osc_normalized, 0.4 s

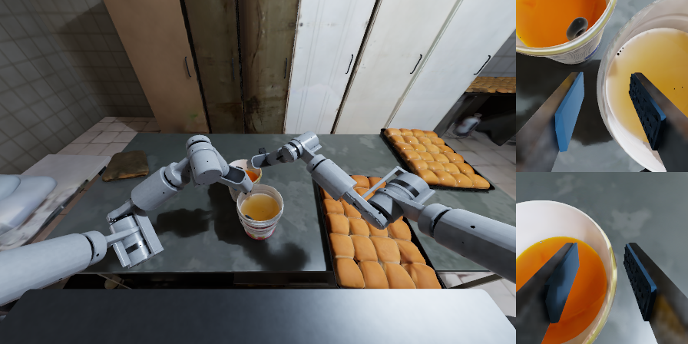R 677 -3 192, 64 29 -71, 37 -93 -5, 36. L 503 67 209, 32 -23 -92, -47 -88 6, 36. Base. Camera 60 0 752, 71 0 -71, 0 -100 0

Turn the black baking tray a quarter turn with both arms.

[-0.020, -0.007, 0.078, 0.004, 0.001, 0.002, 0.24, -0.006, 0.007, 0.087, -0.003, 0.000, 0.004, 0.22, 0.000, 0.000, 0.000]
